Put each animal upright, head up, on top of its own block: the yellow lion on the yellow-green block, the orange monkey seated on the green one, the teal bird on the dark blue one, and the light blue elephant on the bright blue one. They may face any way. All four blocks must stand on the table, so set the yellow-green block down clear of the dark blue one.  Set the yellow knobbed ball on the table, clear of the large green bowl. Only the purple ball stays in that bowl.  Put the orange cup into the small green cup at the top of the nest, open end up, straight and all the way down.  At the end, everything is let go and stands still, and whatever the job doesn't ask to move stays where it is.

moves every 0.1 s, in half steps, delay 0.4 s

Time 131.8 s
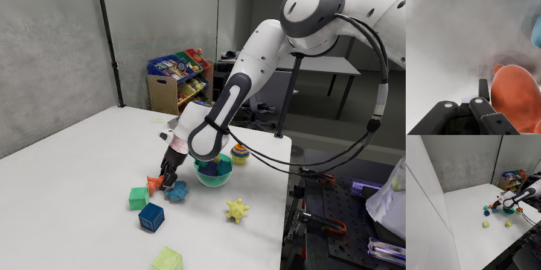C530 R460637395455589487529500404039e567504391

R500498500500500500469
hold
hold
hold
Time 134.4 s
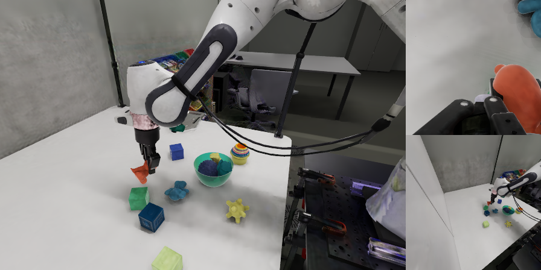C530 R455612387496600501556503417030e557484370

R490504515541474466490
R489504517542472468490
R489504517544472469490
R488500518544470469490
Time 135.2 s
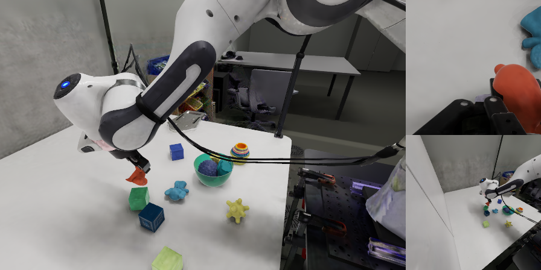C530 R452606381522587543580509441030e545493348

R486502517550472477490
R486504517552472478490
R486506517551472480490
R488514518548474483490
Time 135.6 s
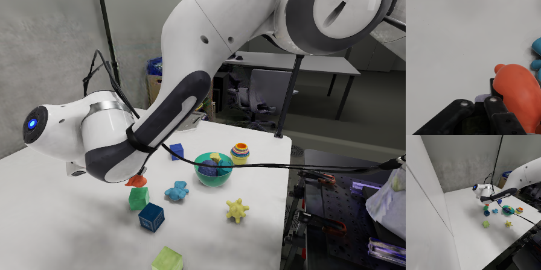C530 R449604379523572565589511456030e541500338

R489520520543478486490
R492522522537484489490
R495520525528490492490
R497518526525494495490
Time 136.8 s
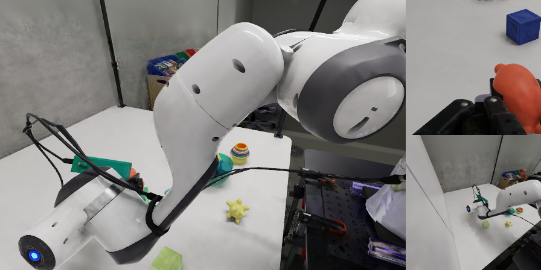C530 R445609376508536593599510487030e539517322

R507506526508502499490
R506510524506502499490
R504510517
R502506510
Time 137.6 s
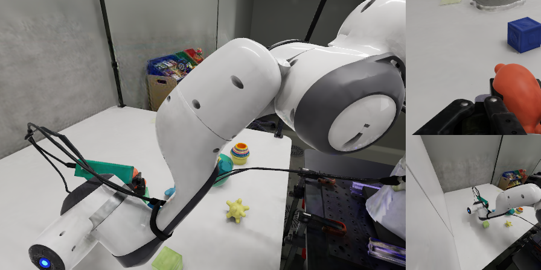C530 R445610379508531595599510488030e539520322

R503502497
hold
hold
hold
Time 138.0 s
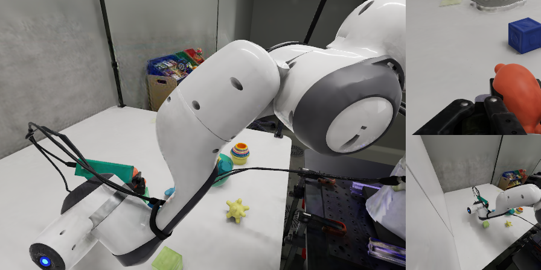C530 R445610379508531595599511488030e539521322

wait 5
R501508498
R501516498
R501522498501500498490
R501526498
R498522499
R496520499
R494518498
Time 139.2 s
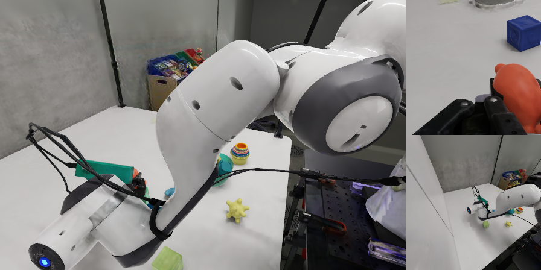C530 R445611379509531595599510487030e539521322

R493520499
R493516499
R493512499
R494508501
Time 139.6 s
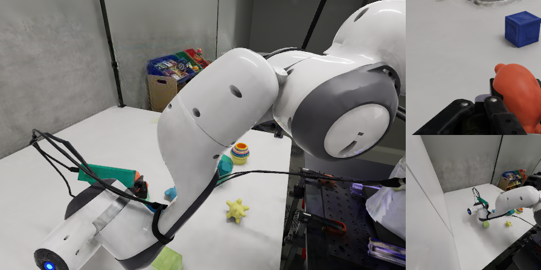C530 R446614379509531595599509487030e539523322

R496508499
R496508499
R496506499
R496506499503500500540
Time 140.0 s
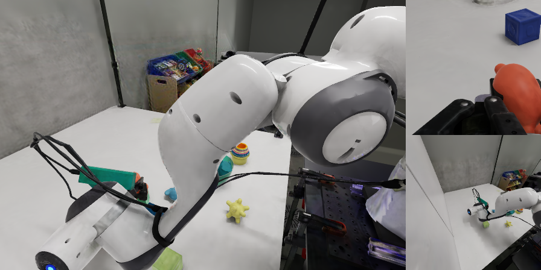C530 R446615379509531595599510487030e539525322

R496506499503500500540
R496506499501500498540
R498502499501500498531
R498496499501500498523
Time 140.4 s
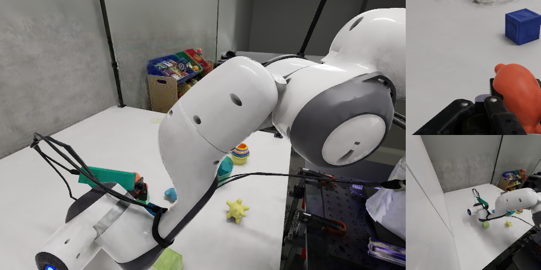C530 R446615379509531595599510487030e539526322

R498492499501500498513
R500492500
R500494500
hold
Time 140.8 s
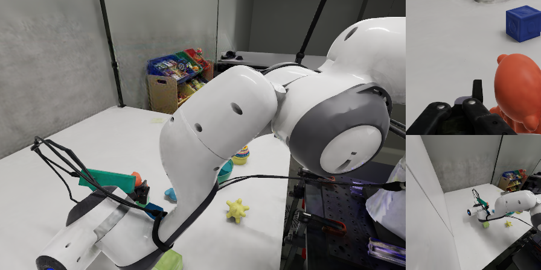C530 R445617379509530595599511487062e539529322

hold
R504500498
R503500500
hold
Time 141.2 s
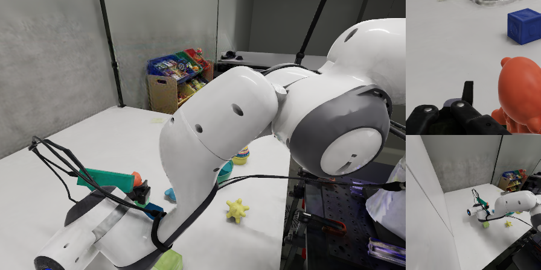C530 R445616379509530595599510488071e539529322

hold
hold
hold
hold
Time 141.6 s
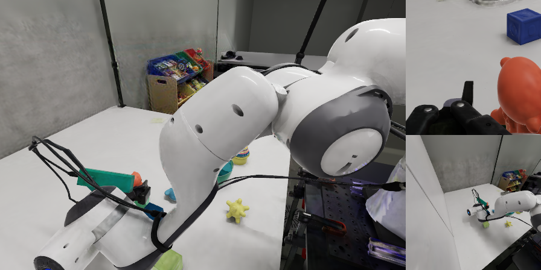C530 R445616379509530595599510487071e539529322

hold
R502476491
R501452483
R506420477496500499500
R512398473493500499500
R535404480477500499516
R557418487462500499517
R576456493448498501513
R591484497442498501500
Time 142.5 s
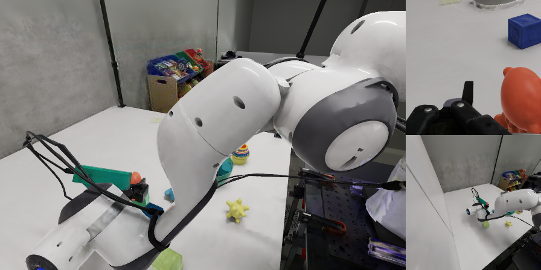C530 R444610377509530595599511487071e539524321

R599506496441498503500
R601520490439498504500
R600528486439498504500
R595530482439498504500
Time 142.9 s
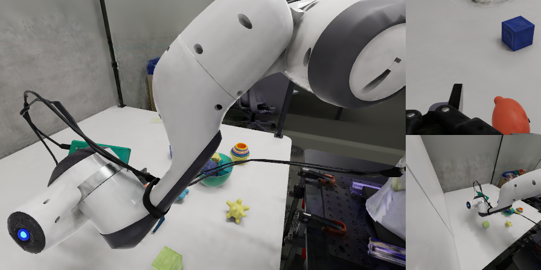C530 R448600376510547588598508484087e541501325

R591534481439498504500
R587540479441496506500
R575554479449496505500
R562566479458496504500
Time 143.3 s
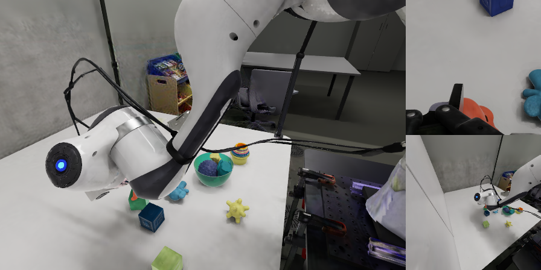C530 R458603377510567574598505482087e546485334

R548570477466496503500
R530554473476496504500
R515548479482496503500
R506544484487496503500
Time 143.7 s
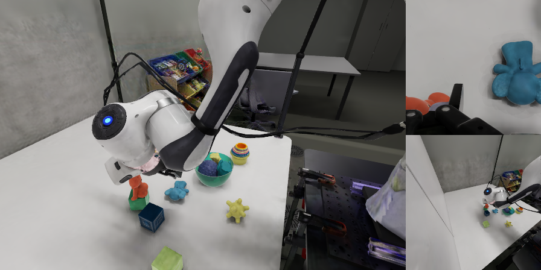C530 R469611378510584553598502480087e552477344

R500544487490496502500
R498542490490496502500
R495538493492496504500
R490532497493496505500
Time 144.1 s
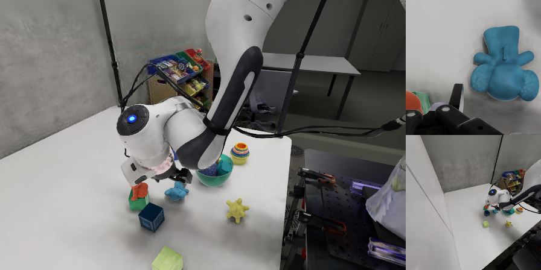C530 R475619378509589545598500480087e552477349

R487528500496496505500
R486524501496496505500
R483524502496496505500
R482524503496494505500
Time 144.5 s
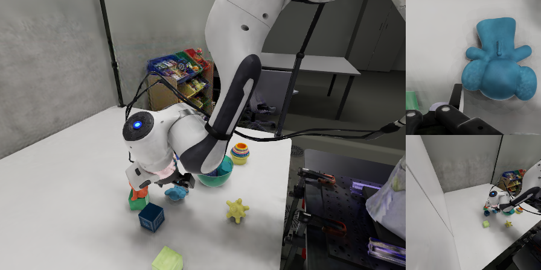C530 R477625378510590542598499479087e551479350

R482520500498494506500
R480516499498494506500
R481510498499494504500
R480508496499494504500
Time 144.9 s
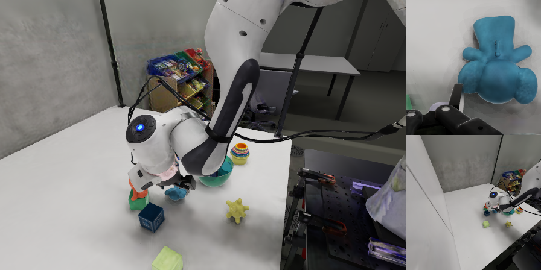C530 R478627378510590542598498479087e551481351

R481506498499494504500
R483508496499494504500
R485508496499496504500
R490506497
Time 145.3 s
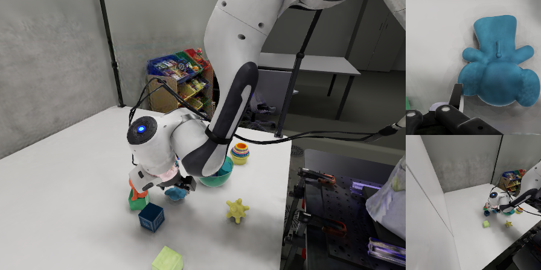C530 R478628379510591541598498479087e550482351

R494504498
hold
hold
hold
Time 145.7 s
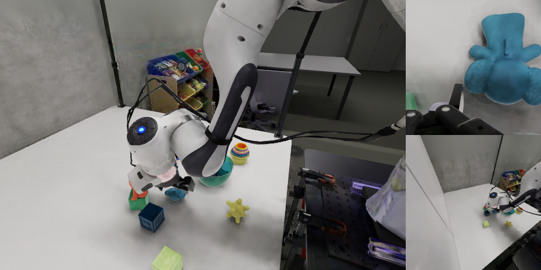C530 R476629379508591541598500481087e550483352

hold
hold
hold
hold
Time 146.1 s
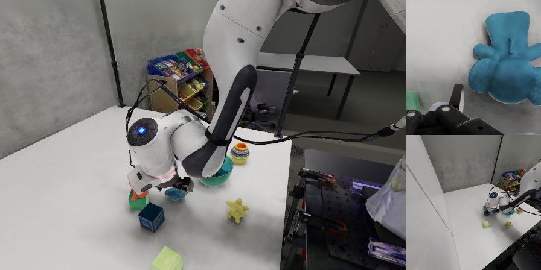C530 R475630379507591541598500482087e550483352

hold
hold
hold
R498506506507500498500
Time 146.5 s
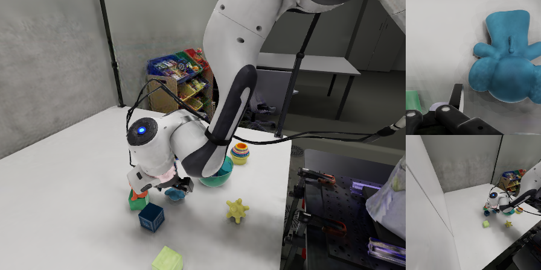C530 R475629379507591541598501481087e550483352

R494512513514498499500
R495528522514500499500
R495536525513500497500
R495534525510500498500
R495532525510500498500
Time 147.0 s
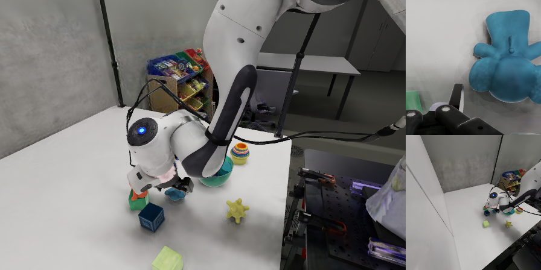C530 R475630379507591541598501481087e550484352

R495526525507500498500
R495522522506500499500
R495520519
R494516516
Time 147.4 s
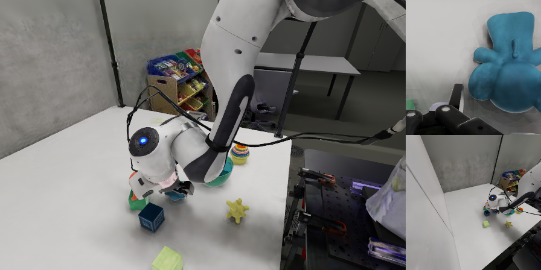C530 R475634381507589544598501481087e548487352

R497516510
R501514508
R503512505
R501508506
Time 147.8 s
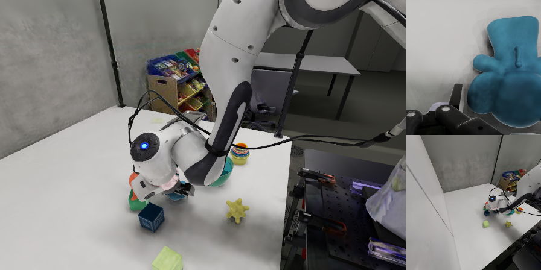C530 R476638383508589545598501481087e547490352

R499504504
R496502505
R496500505
R496500505
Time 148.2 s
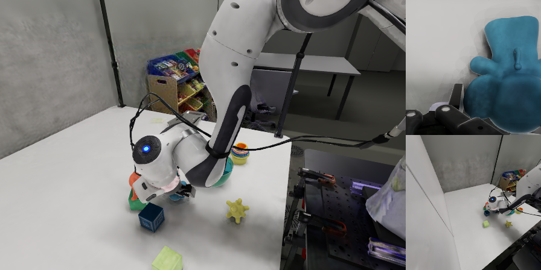C530 R477640384508589546598501480087e546491353

R497500503
R499500502503498500460
R500500500501500498460
R500502500500500500460
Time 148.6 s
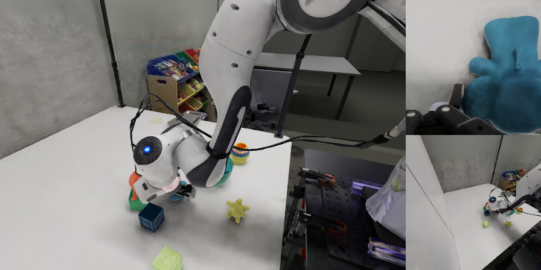C530 R477640384508588546598501481087e546491352

R502502501500500500460
R502502501500500500460
R502502501500500500460
hold
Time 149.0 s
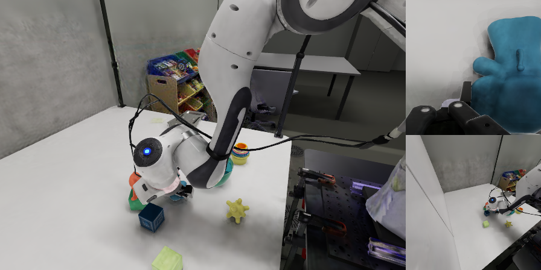C530 R476640384507588547598501482073e546492351

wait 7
R502476501
R502450501
R502418504497502500490
R502388507494504501490
R506374521479510501490
R512372533466516500490
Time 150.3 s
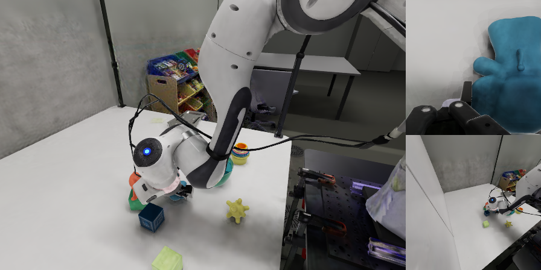C530 R476639384507588547598502482073e546490351

R514392546456520503490
R515412554451522503490
R515434551449522505490
R507446545450522508490
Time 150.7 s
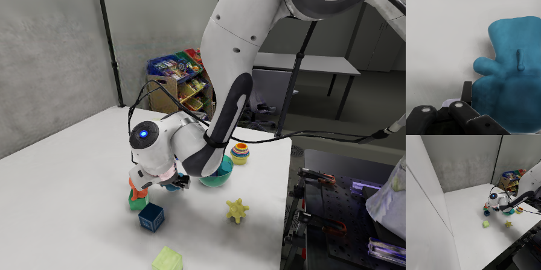C530 R473630387506590544597504478073e549486353

R497452541450520510490
R488452539450520513490
R482456540450520516490
R478460542449520518490
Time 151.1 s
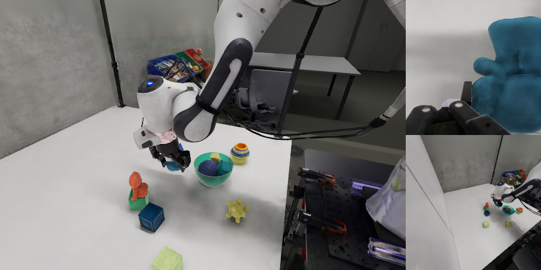C530 R474619399507597522593502463073e558479366

R476464542448520522490
R471464544448518525490
R470462545450518526490
R467460546450518529490
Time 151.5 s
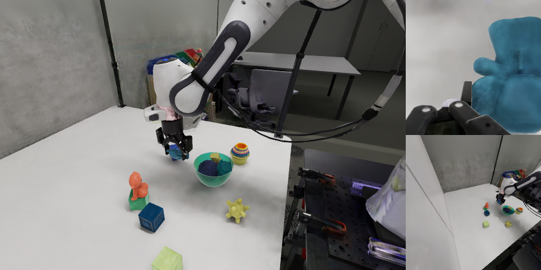C530 R475614409500600500587500450073e566480378

R465460546452518533490
R462458546454518534490
R462458546454518537490
R460458548455518538490
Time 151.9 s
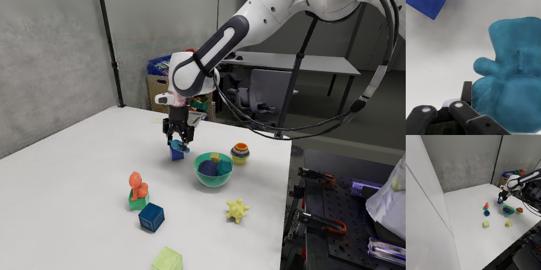C530 R474611419488597479579497438073e574485389

R459460549457518542490
R460462548461516541490
R462464533471510535490
R464470525476506532490
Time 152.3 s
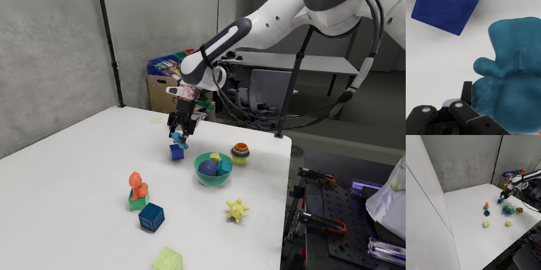C530 R473609429471589464570494429073e581493398

R463472516479504529490
R464472512483502527490
R468472510485500524490
R472468508487500523490
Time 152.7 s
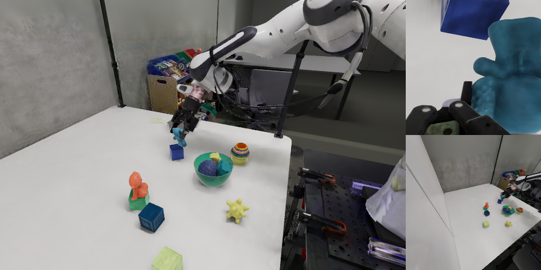C530 R471610438452576455561492421073e587504404

R475466508489498522490
R476466506489498522490
R476466506491498521490
R478464505492496519490
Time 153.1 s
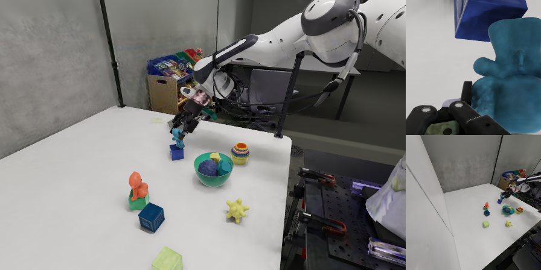C530 R470612441446570454557491419073e589510406

R479460501493494518490
R478456498494492516490
R480454496497492516490
R480454496499492514490
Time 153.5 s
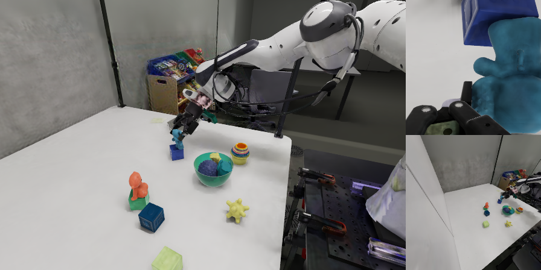C530 R469614443442567453555490417073e589514407

R481454495497492513490
R485460496498494512490
R491474498499496507490
R498488499
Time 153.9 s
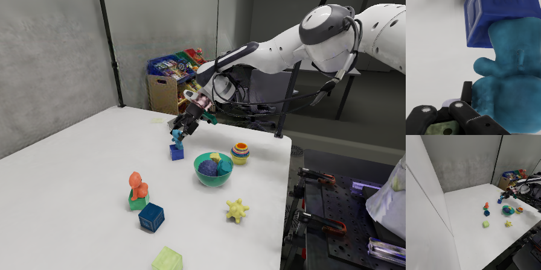C530 R468614443440564452556490417073e590516407

R503498497
R503500497
hold
hold
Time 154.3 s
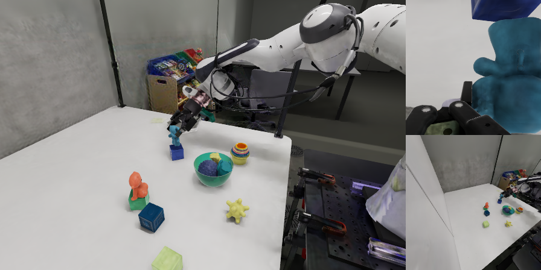C530 R466609443438561450558493419073e589516407

hold
hold
hold
hold
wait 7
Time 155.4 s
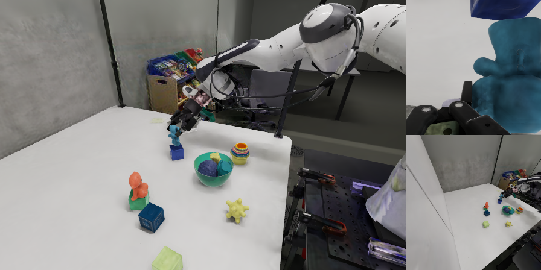C530 R466609443438561450558493419073e590516407

R503510503
R502518504
R502524504
R502528504
R499530504
R496528502
R495530503
R492532504
R492528506
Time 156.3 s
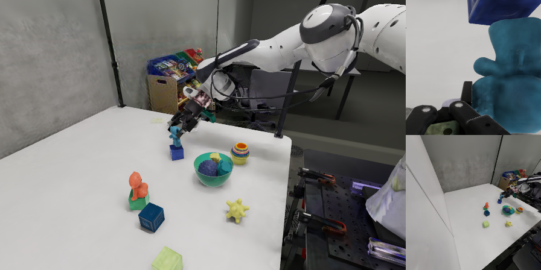C530 R467610443439561450558492419072e590516407

R491524508
R490520510
R488518511
R488516511
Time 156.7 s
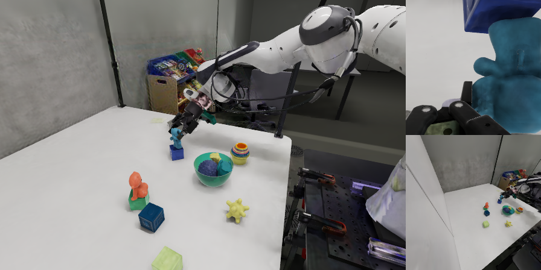C530 R468612442439561449558491419072e590517407

R488516511
R492512509502502504515
R495508506500500503515
R498504506500500503515
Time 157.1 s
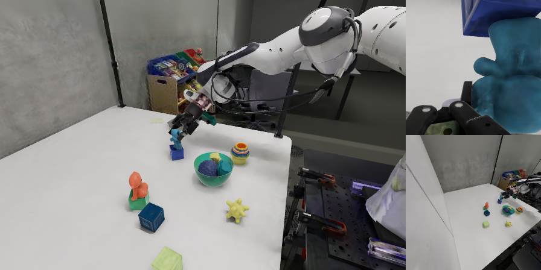C530 R468613442439561449558491419072e589518407

R497500503500500500509
hold
R501494496
R501494496
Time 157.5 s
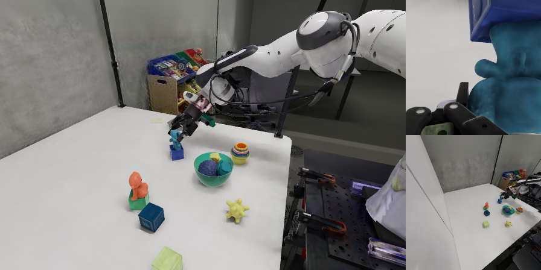C530 R467615443438561450558493419083e588520406

R504496495
R504496495
R504496495
R504496495
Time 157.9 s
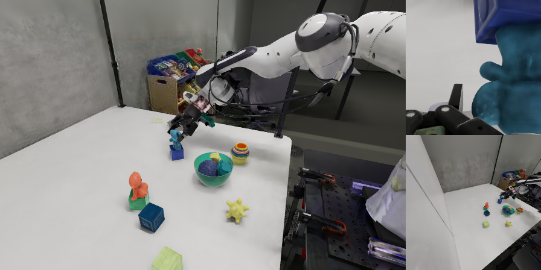C530 R466615443438561450558493419087e588521406

R504496495
R505496497
R504496498
R504496498
R504496498
R503496500
R503498500
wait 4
